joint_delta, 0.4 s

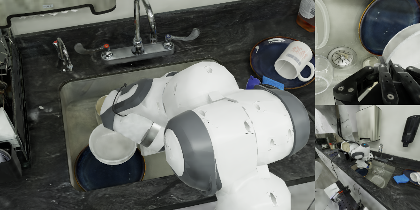R joints -35 10 46 -148 42 169 -40, 493 99 28, 24 29 -93, -18 95 25, 7. Camera -208 169 1165, 57 -11 -82, -19 -98 0

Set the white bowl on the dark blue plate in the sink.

R550641461521445611472493
